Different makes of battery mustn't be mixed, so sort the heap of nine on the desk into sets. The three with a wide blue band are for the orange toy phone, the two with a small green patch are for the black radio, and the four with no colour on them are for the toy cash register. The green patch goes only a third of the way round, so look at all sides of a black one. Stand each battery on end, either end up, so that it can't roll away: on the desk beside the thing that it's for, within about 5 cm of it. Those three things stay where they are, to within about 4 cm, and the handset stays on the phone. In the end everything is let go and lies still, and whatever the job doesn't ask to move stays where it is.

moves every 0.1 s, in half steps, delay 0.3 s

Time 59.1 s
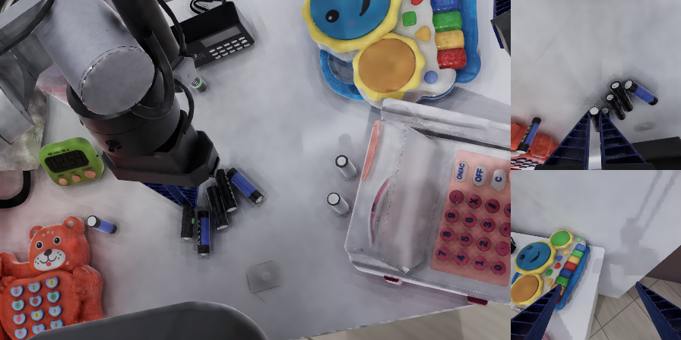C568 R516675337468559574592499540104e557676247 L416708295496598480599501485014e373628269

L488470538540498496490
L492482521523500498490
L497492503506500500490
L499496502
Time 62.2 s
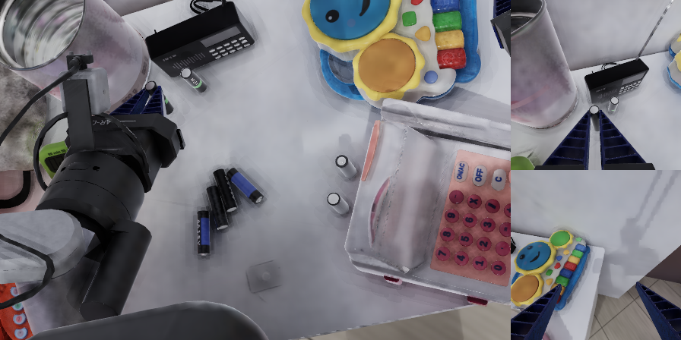C568 R516675337468559574592499540104e557676247 L410695328505548588600501494014e349634252

L499532498518498496490
L502534494
L505518497
L509516496
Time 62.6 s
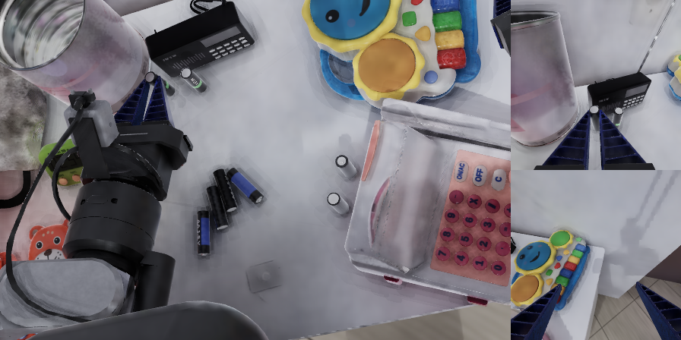C568 R516675337468559574592499540104e557676247 L409698330504527596600500495013e349646251

L509512496498502499517
L507510498498502499517
L507508498498502499514
L505506497
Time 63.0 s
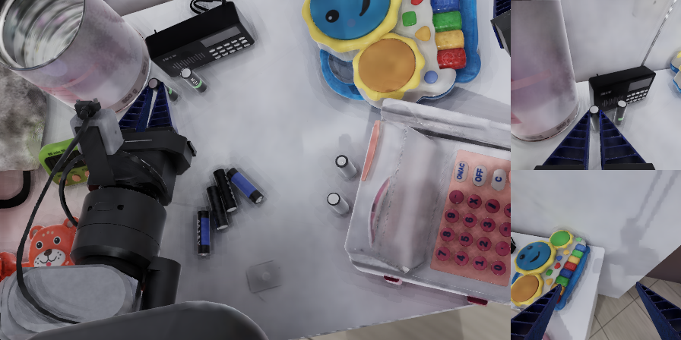C568 R516675337468559574592499540104e557676247 L409700330504526596600500496014e349648251

L506494487
L504484478
L505470474501516504500
L507464475502530509500
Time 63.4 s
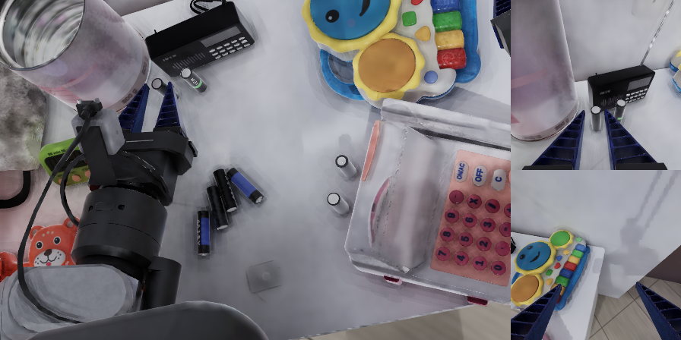C568 R516675337468559574592499540104e557676247 L409701329505527596600499495029e349648250

L511466474501536511500
L517468474501536511500
L515476475501534511500
L515480475501534513500
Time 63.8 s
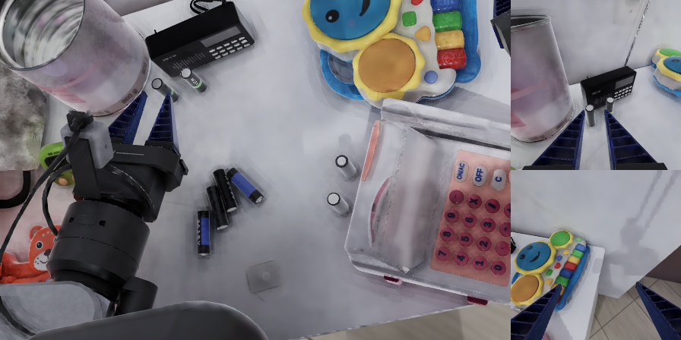C568 R516675337468559574592499540104e557676247 L412695324518527595598503481029e344641245

L506490485500520508500
L499496496501506502500e493498486
Le498506493
L496500501
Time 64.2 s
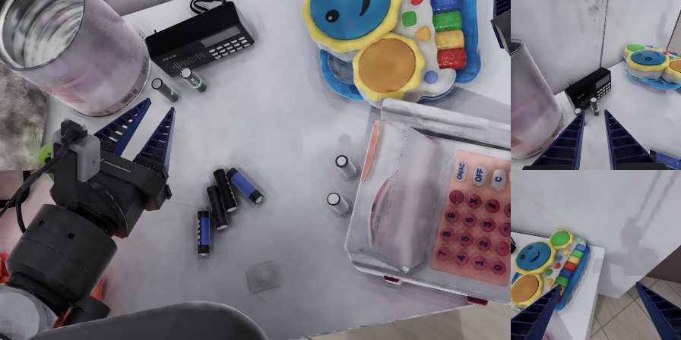C568 R516675337468559574592499540104e557676247 L415690319538528588590510458029e338632237

hold
hold
hold
hold
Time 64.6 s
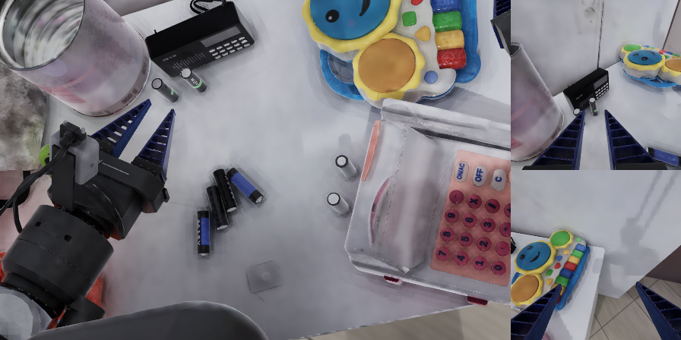C568 R516675337468559574592499540104e557676247 L415690319539528588589510456029e337631235

L503506490495514505500
L508510477489528510500
L501504488494520509500
L502504486494520509500
L506508477491530512500
L502508476492534514500
L504508476494534515500
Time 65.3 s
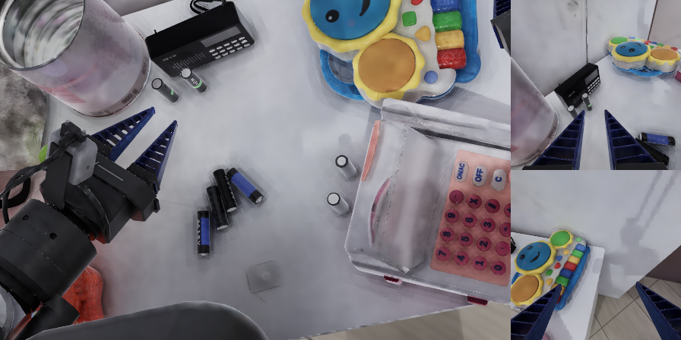C568 R516675337468559574592499540104e557676247 L417691315550535579581512443029e336626231

L504506478493534517500
L504502478495534517500
L502504478497532518500
L502506478497534520500
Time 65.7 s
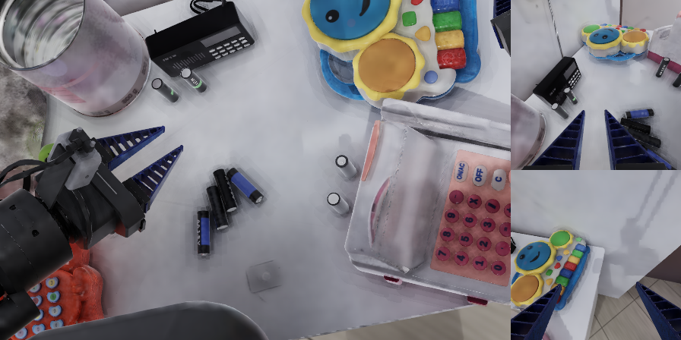C568 R516675337468559574592499540104e557676247 L418694309564546562563515424029e335622227

L504508478497534520500
L508508479499534520500
L511510476501534521500
L508508477501534521500
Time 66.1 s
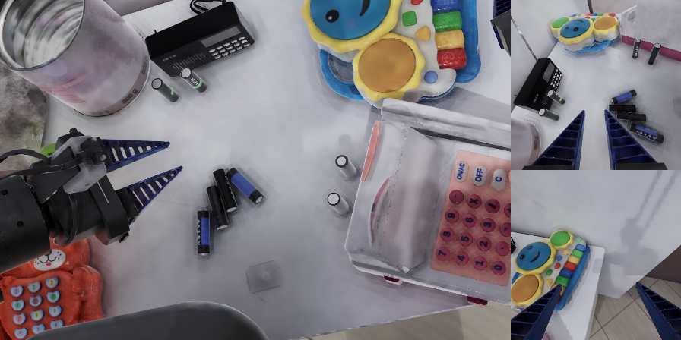C568 R516675337468559574592499540104e557676247 L418695304570556544541519411029e336618228

L508510477501534521500
L510508480503534521500
L508510479505534522500
L508510479505534522500e512504524
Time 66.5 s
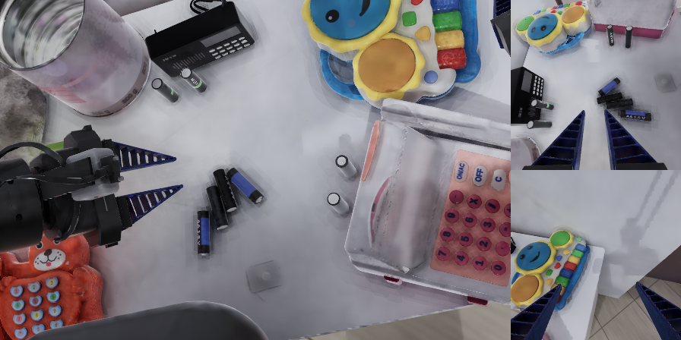C568 R516675337468559574592499540104e557676247 L419696299569567528515524404029e338615232

L508510479505534522500e512506526
L511508480507534520500
L509508482507534520500
L507506481507534520500
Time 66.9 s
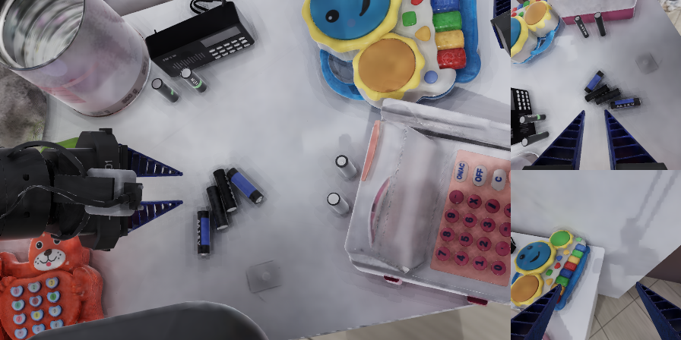C568 R516675337468559574592499540104e557676247 L419698295562577514488527404029e341614237

L507508483508534523500
L506508485510534523500
L507510483511534522500
L505510483509532521500
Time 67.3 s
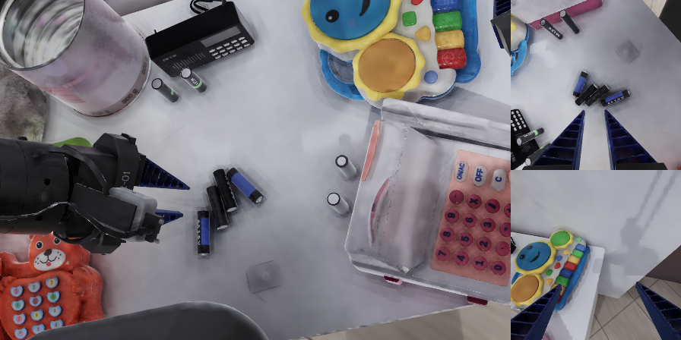C568 R516675337468559574592499540104e557676247 L419699292552585505463528412029e344613241

L506506485505520514500
L507506487505520514500
L504508486508526517500e516502519
L505506489507520512500e509506515
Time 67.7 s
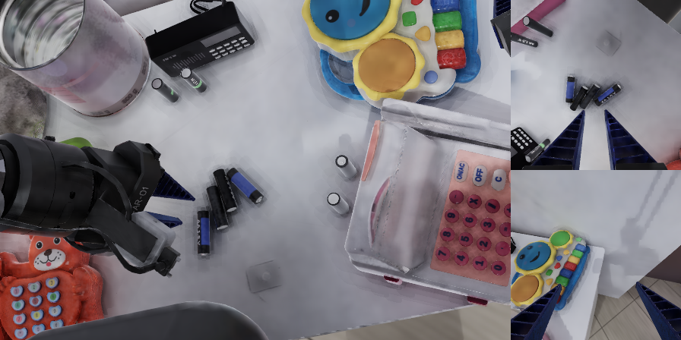C568 R516675337468559574592499540104e557676247 L420701290540592502441527424029e348610246

L507506489505520512500
L506508487508526517500
L507504489507522514500
L505504489507520514500
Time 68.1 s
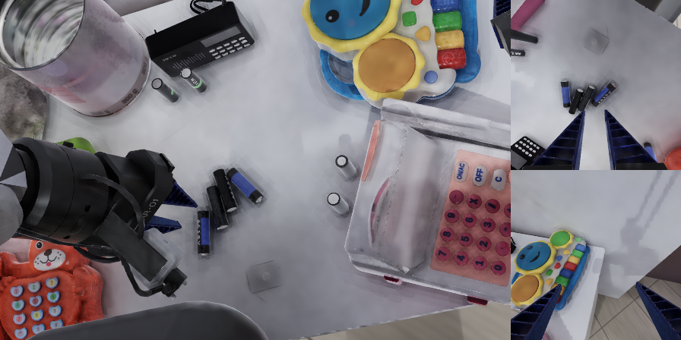C568 R516675337468559574592499540104e557676247 L419702288531595502429524434029e350610248

L502506492509524515500
L503506488507522512500
L503506490507522514500
L503504490508524517500
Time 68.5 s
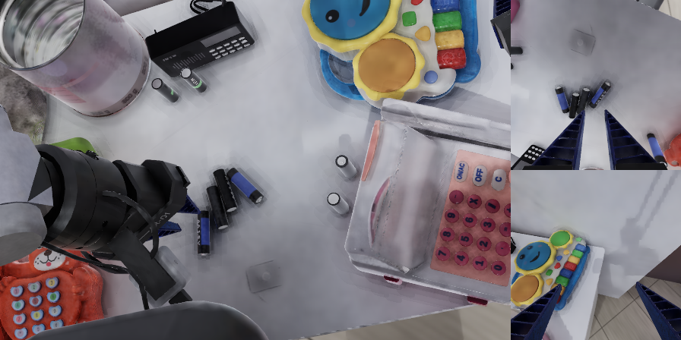C568 R516675337468559574592499540104e557676247 L419702287521598504418520447029e354608251

L505504491507522514500e516506517
L503504490508522517500e516508519
L505504489510526517500
L507502489507522512500
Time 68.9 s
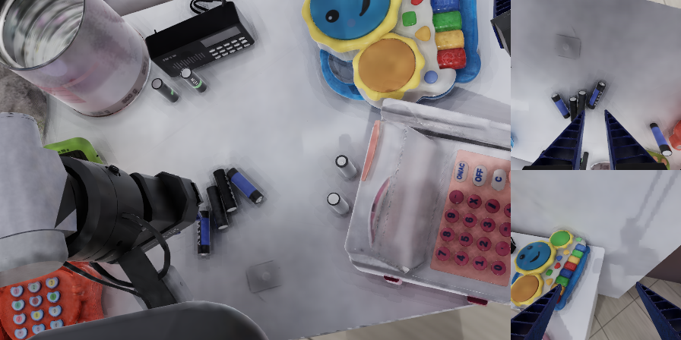C568 R516675337468559574592499540104e557676247 L419702286512599507409514461029e357606253

L505498489507522514500
L503496488510528517500
L505498489505520512500e513502512
L502500492501508504500e502508507
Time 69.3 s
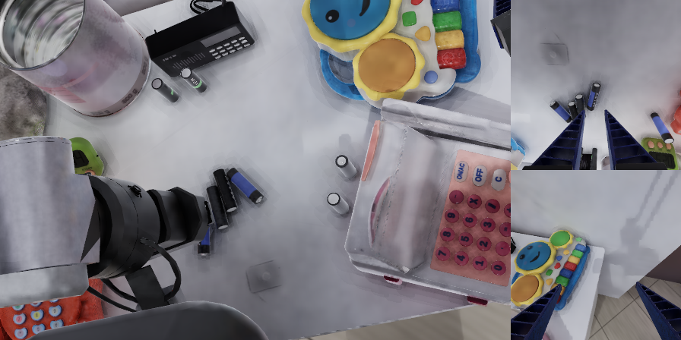C568 R516675337468559574592499540104e557676247 L419702285503599512403506475029e360607256

L505502497
L503502497
L502502499
L502502499
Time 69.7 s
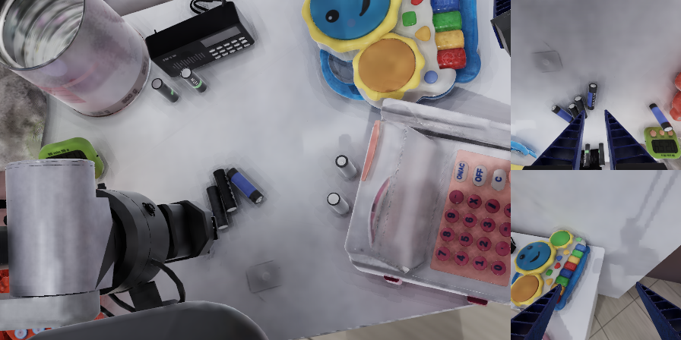C568 R516675337468559574592499540104e557676247 L419702284498599516401500485029e363606257

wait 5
L502510494498508508500
L503522490497516518500
L503526488510516511500
L503524490523512500500
L498522483525508492500
L498522485523506490500
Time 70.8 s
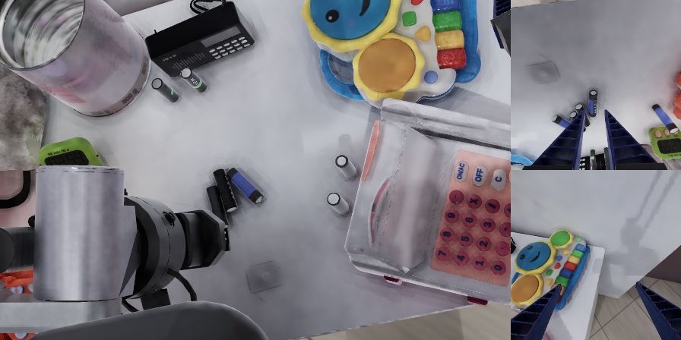C568 R516675337468559574592499540104e557676247 L420705283493598517400494493029e366607260

L495520488512502493500
L490522491e489524503
L492516500
L496512499
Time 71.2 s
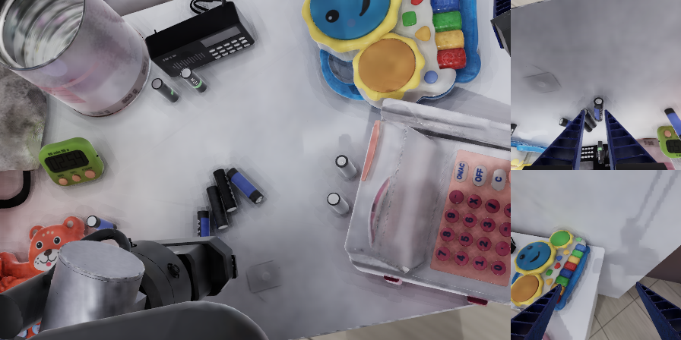C568 R516675337468559574592499540104e557676247 L421709281500594534400500498029e366610261

L498506501500498500471
L496504499499498502471
L496502499500500500483
L498502499498500499487
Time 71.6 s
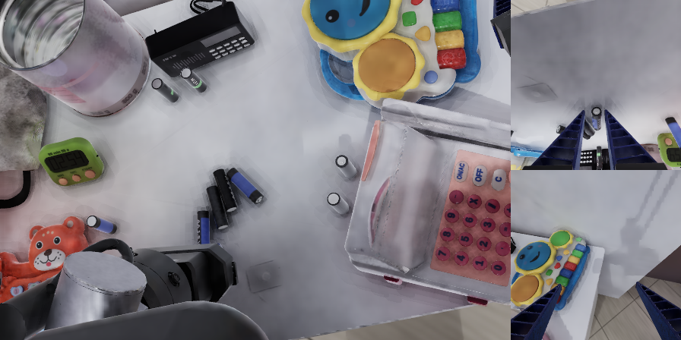C568 R516675337468559574592499540104e557676247 L421711281500594534400501498023e365613262

L497502497498498499487
L495502497498498499487
L495492497
L497482497
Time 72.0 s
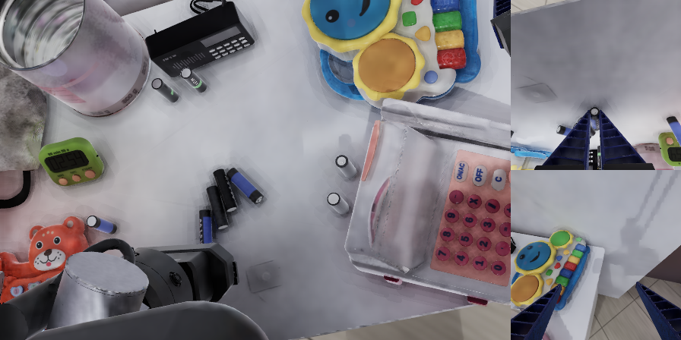C568 R516675337468559574592499540104e557676247 L421711281500594535400500499013e365613262

L496478501489488493490
L495480503479480484490
L493480511478476480490
L491482510478474480490
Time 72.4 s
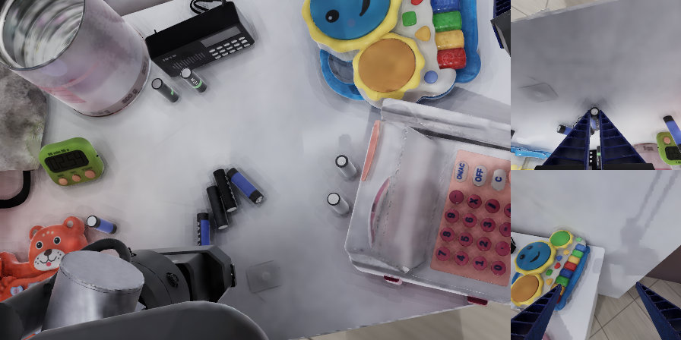C568 R516675337468559574592499540104e557676247 L420710280500595532400501497013e363612261

L490484508476474481490
L488482507476474481490
L487482509478474480490
L485482509478474480490
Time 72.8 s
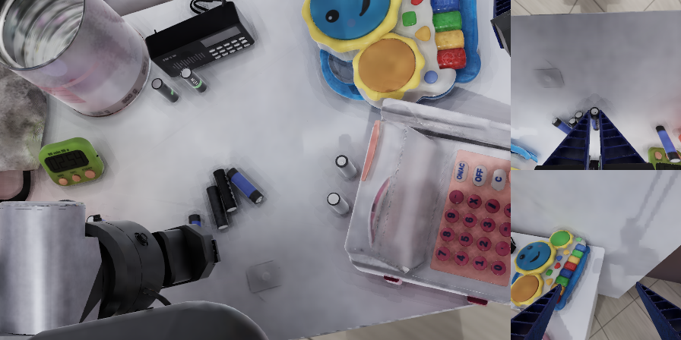C568 R516675337468559574592499540104e557676247 L420707279509598515402511482013e356610254

L485484509478472480490
L485484510478472480490
L483484508478472480490
L483486508478472480490
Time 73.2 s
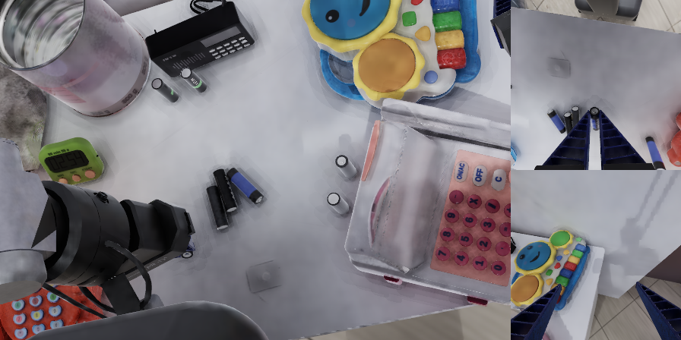C568 R516675337468559574592499540104e557676247 L418704279521598500409520463013e350611248

L481486507478472480490
L480486507480472480490
L486492507489482489490
L491498504497492497490
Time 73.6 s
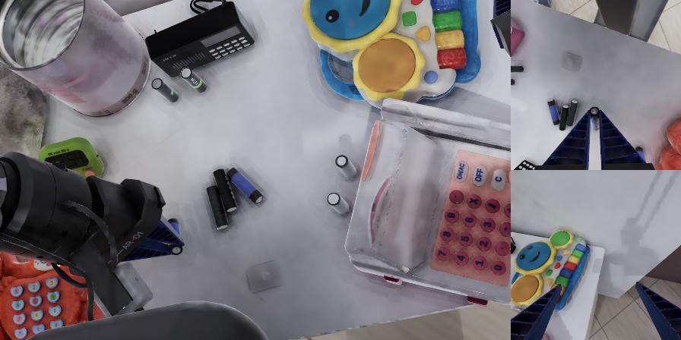C568 R516675337468559574592499540104e557676247 L416701280536593490421525444013e345614244

L496498501
L498498501
L496498501
L496498501
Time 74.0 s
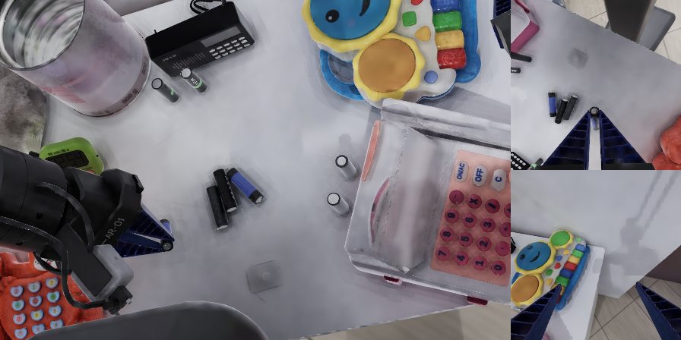C568 R516675337468559574592499540104e557676247 L415700280543589487428525435013e343615241

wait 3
L496498501492488492490
L492498500483476485490
L484498504479472484490
L487496503479472484490
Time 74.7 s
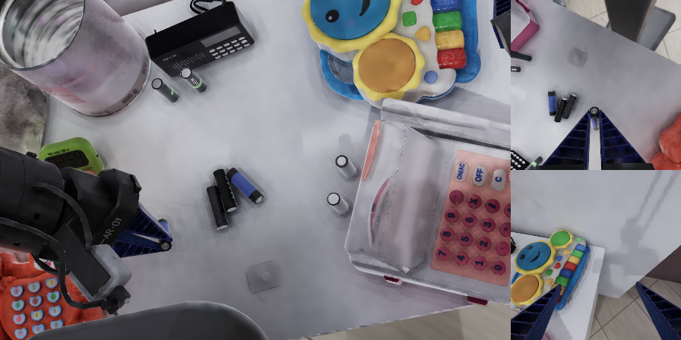C568 R516675337468559574592499540104e557676247 L414700280545588487430526434013e343615241

L484498504482470483490
L484498504482470483490
L482498504482470483490
L484498504484470483490
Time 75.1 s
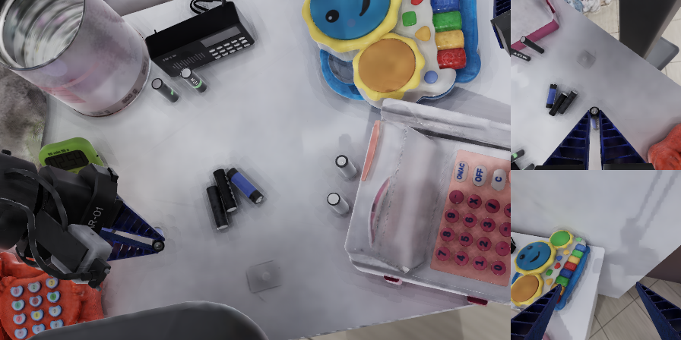C568 R516675337468559574592499540104e557676247 L412699280558580485447522418013e340618237

L482500504484468483490
L482500504484468483490
L481502503486468484490
L481504501488468484490
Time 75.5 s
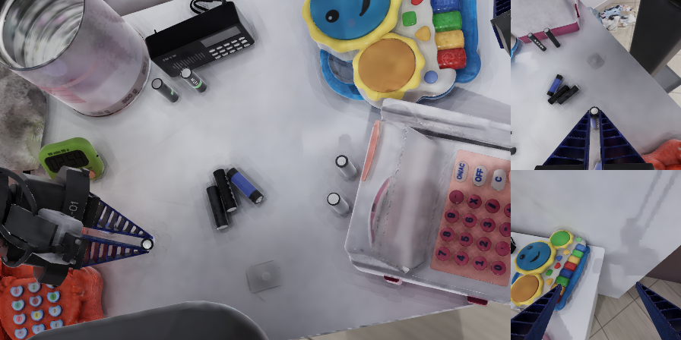C568 R516675337468559574592499540104e557676247 L410698280571570489469516406013e337620232

L479506501488468482490
L480504499488468482490
L478506498490466485490
L478506496491464485490
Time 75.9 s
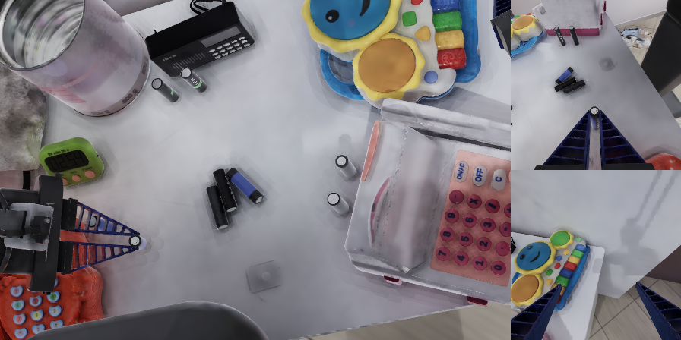C568 R516675337468559574592499540104e557676247 L407697281580560500493510401013e335621226

L477508494493464486490
L475508493495464486490
L475506491497464487490
L475508491499464487490
